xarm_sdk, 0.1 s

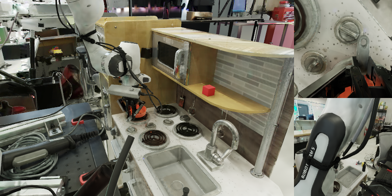R 509 330 44, -2 -4 -100, -77 63 -1, 19. Camera 295 -485 534, 31 85 -42, 94 -34 0
arm.set_servo_cartesian([509.0, 329.8, 43.8, -179.7, -2.4, -129.2])
arm.set_gripper_position(179)

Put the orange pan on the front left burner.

arm.set_servo_cartesian([507.5, 329.2, 43.6, -179.7, -2.3, -128.9])
arm.set_gripper_position(366)
